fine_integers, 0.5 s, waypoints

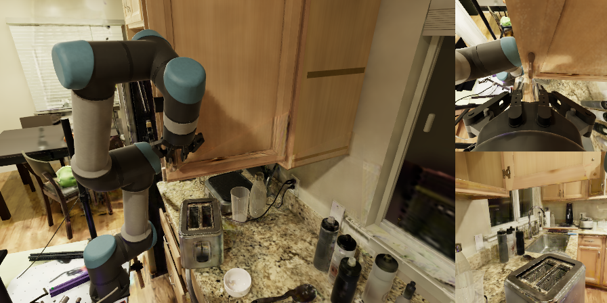R 269 -220 614, 2 57 -82, 100 -4 0, 30. Camera 127 -846 919, 39 82 -42, 90 -43 0
26905,-21960,61364,-19129,-18425,-5953,2981

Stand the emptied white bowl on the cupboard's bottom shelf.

32513,-26694,49816,-22923,-12623,-6769,3023
